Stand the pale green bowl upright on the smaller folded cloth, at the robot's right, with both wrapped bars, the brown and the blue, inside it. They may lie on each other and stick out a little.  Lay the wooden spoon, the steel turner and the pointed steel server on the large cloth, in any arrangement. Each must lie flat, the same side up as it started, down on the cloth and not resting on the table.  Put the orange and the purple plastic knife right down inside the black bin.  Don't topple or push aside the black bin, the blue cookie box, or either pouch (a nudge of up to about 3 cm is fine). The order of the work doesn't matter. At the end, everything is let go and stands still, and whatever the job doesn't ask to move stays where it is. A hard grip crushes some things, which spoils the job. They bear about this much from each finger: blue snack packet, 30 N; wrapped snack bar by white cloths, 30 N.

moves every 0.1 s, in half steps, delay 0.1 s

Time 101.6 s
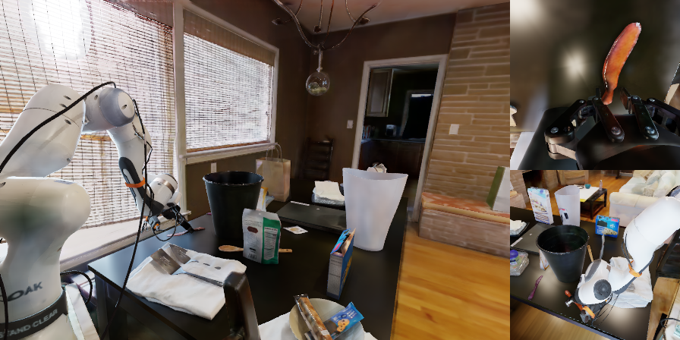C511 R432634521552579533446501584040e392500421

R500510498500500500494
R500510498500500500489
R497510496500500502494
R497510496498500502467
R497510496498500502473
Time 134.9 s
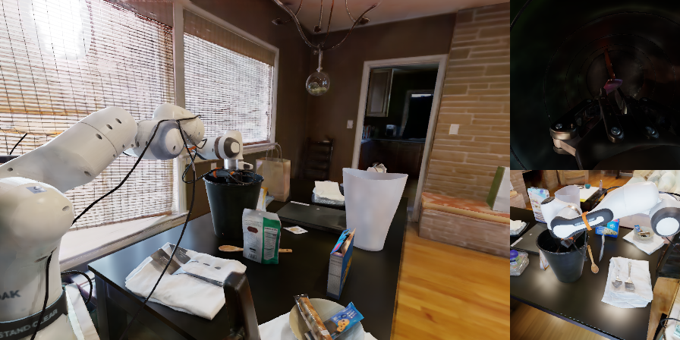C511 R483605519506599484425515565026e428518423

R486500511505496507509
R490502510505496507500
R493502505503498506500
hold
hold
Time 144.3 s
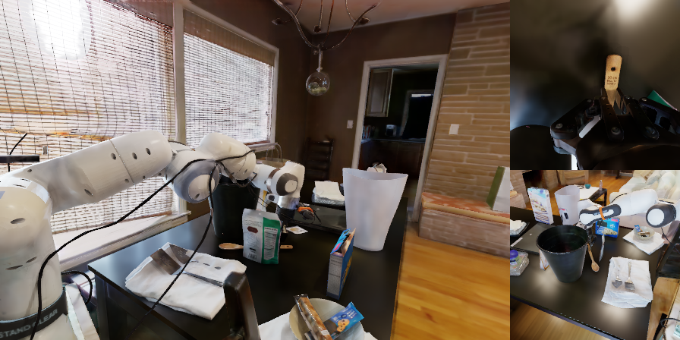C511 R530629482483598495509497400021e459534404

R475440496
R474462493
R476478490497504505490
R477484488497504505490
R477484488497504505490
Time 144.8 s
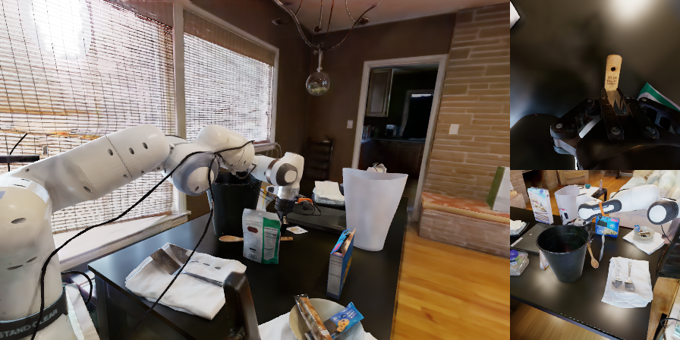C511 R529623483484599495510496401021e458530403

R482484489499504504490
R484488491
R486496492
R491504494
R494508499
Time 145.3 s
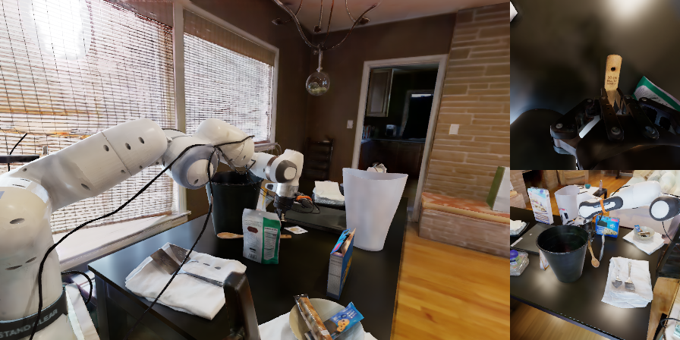C511 R527619482483598494508496400021e458526402

R498508502
R503506506
R507504507
R507502507
R507502507
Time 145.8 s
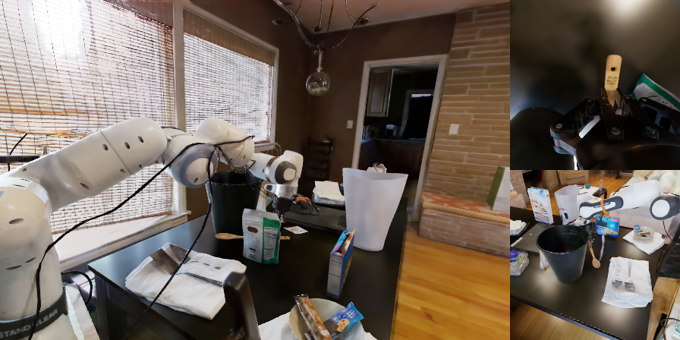C511 R526620481481598494508495400021e458525402

R507502505
R505502503
R505502503
R505502503
R502502502
R502502502
R502502502
R502502502
R502502502
R502502502
hold
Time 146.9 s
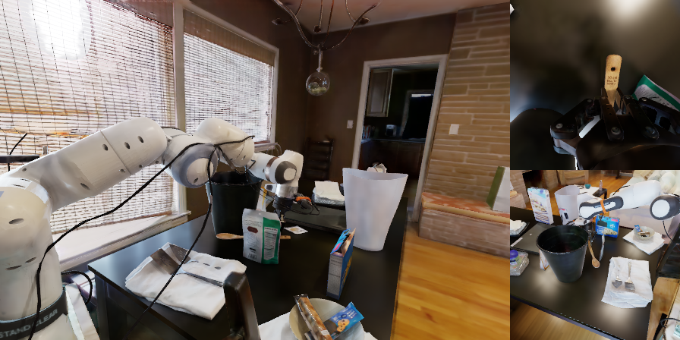C511 R527620482482598495508496400021e458525402

hold
hold
hold
hold
hold
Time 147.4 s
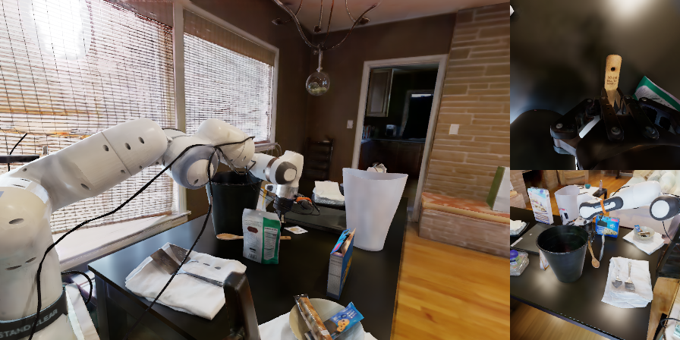C511 R527620482482598495508496400021e458525402

R494482501
R490464502
R480426504498500500490
R470392501496500501490
R458358493494502499490
R449338487492504499490
R433330469492508499490
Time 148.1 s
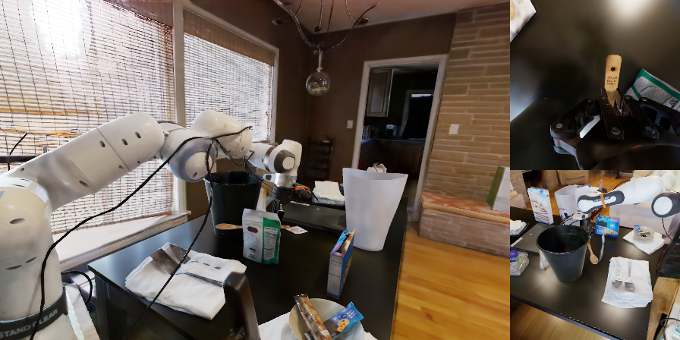C511 R525604485484599496508497400021e455517401

R422332451492510501490
R411352425492512501490
R405372402492514501490
R398406376492518501490
R395434359494520501490
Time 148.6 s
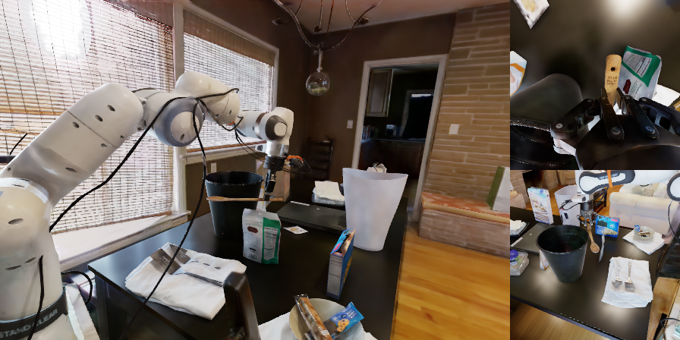C511 R515578482484599496503496400021e448499395

R390472341496522499490
R385502326498522498490
R379536317498524498490
R372564310496524499490
R367596307496524499490
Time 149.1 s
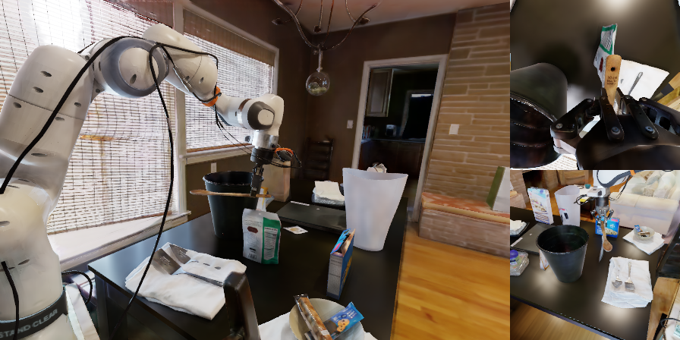C511 R502572461483599499491497400021e433477379

R370612312498524498490
R380620323499524496490
R390620333501522496490
R398622344501520496490
R404624351501518496490
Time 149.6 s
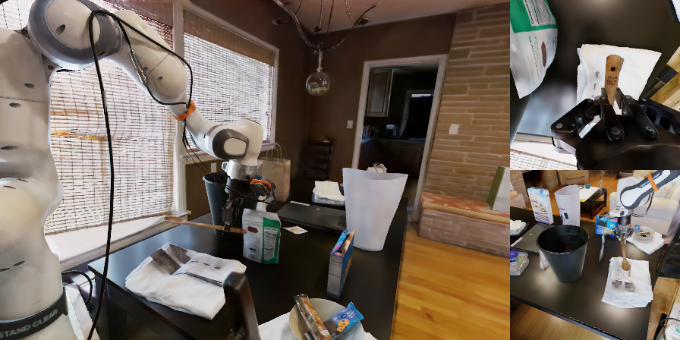C511 R482594434480598500476495403021e418467368

R410624364501518496490
R416622375501516496490
R433604398501512496490
R446588418501510496490
R468568445504506497490
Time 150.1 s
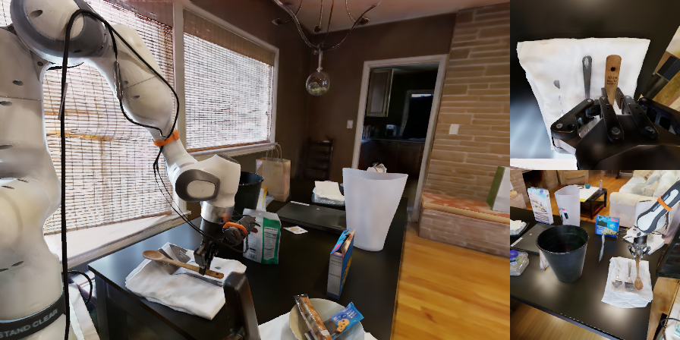C511 R468617413480598502465495406021e416466366

R481556463
R492542477
R495532485
R498520488
R498510488
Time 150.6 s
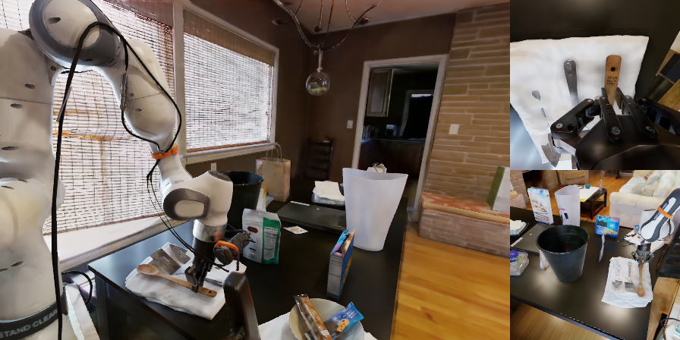C511 R464627409481598503462496408021e421468368

R498502488500498498516
R500500488500498498516
R500498488500498498516
R500498488500498498509
R500498490
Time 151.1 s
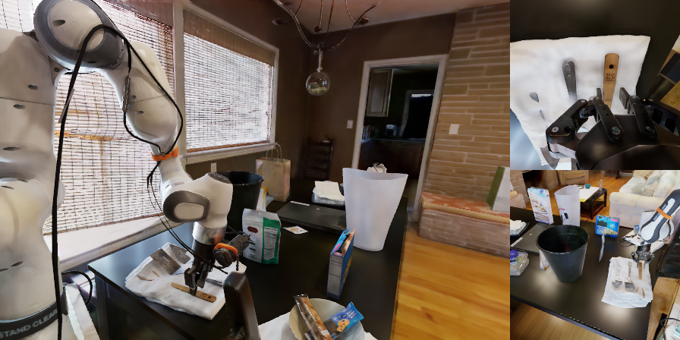C511 R464628408481598503462496408037e423468368

R498498490
R497498492
R497498494
R497496496
R499496496
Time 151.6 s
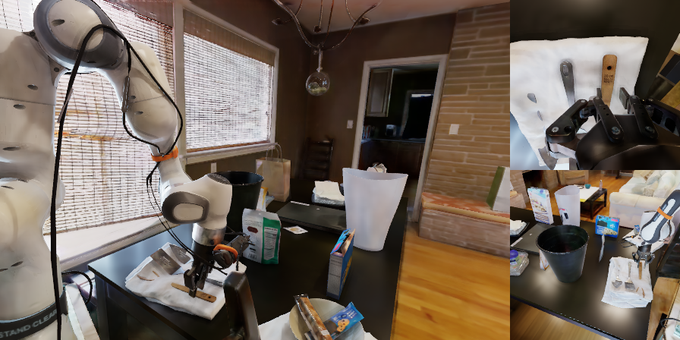C511 R464628407481598503463496407037e423468368

R500496498
R500496498
hold
hold
hold
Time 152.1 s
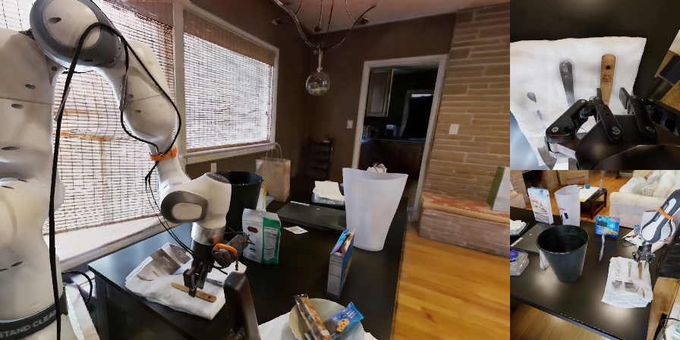C511 R464628407482598503463496407037e421468367

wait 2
R500484502
R500466502
R500428502500500500540
R498394500498500500540
R496378501500500500540
R496374503502502500540
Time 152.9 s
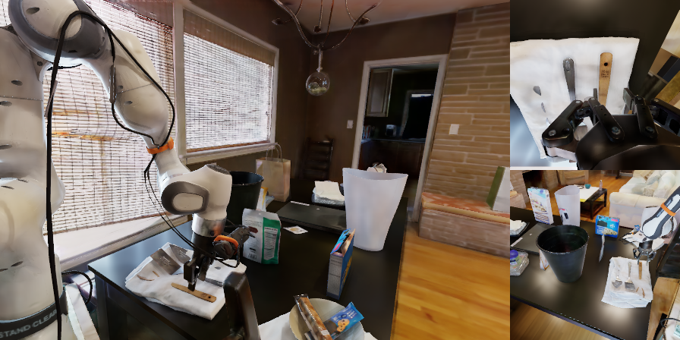C511 R465620407482598502464496407054e414466365

R494394503502502502531
R491418506502504502521
R491450506503504504511
R491474508503504506500
R489490508503506506500
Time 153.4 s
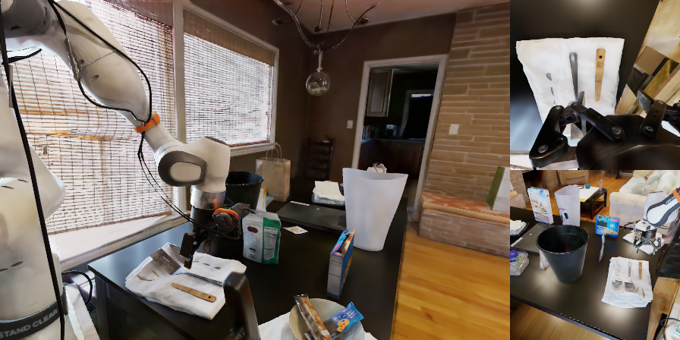C511 R465603406484599502465496406090e398462359

R490498510503506508500
R492500510503506506500
R492498510503506506500
R494498509503504506500
R498498509
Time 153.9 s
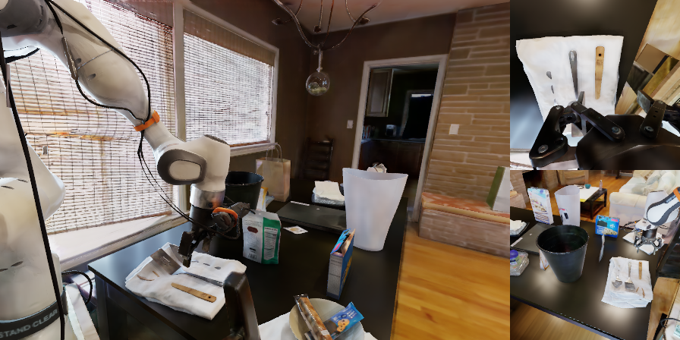C511 R464603406483599503464496407090e397462358

R499498506
R503498506
R503498506
R503500506
R501502504
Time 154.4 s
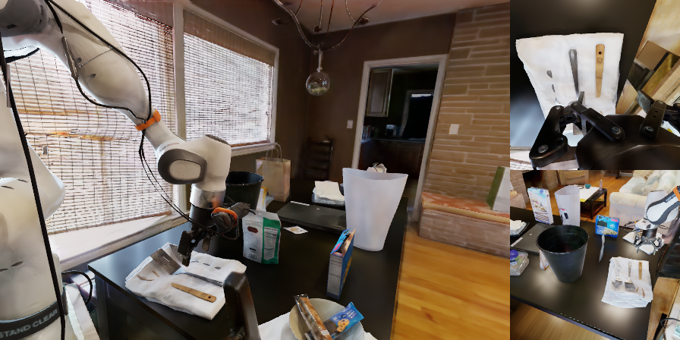C511 R464602407482598503462496407090e397462358

hold
hold
hold
hold
hold
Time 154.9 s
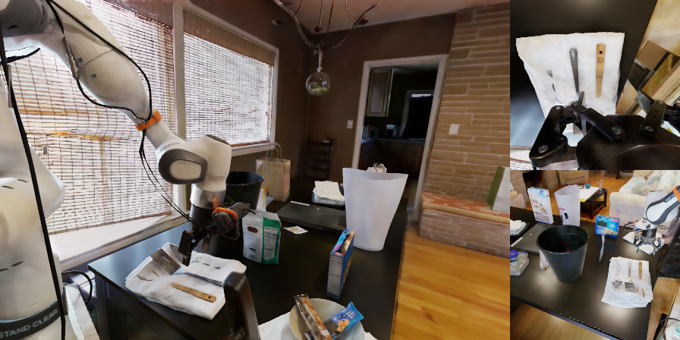C511 R464603407481598503463496407090e397462358

hold
hold
hold
hold
hold
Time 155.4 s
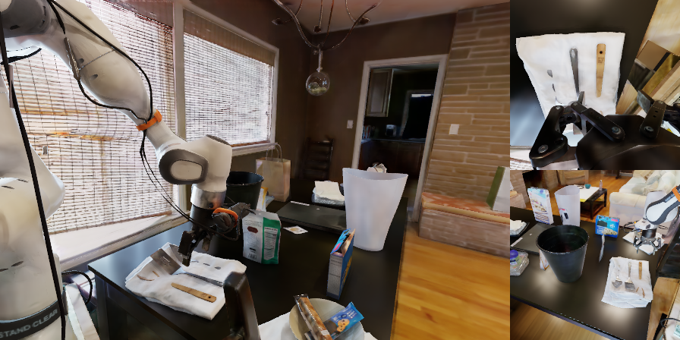C511 R464603407481598503463496407090e397462359

hold
hold
hold
hold
hold
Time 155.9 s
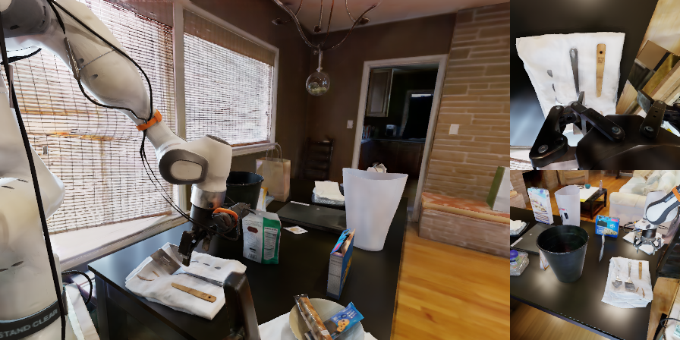C511 R464603407481598503463496407090e397462359

hold
hold
hold
hold
hold
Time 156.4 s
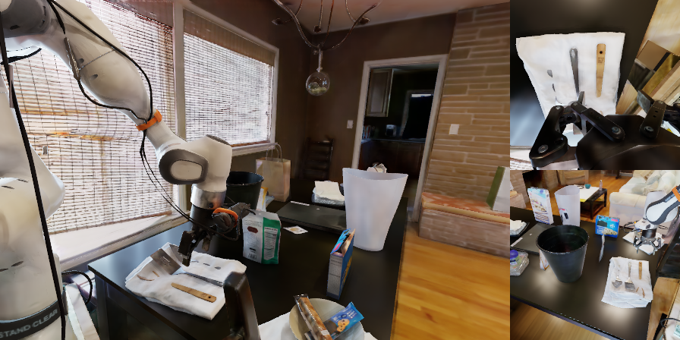C511 R464603407481598503463496407090e397462359

done
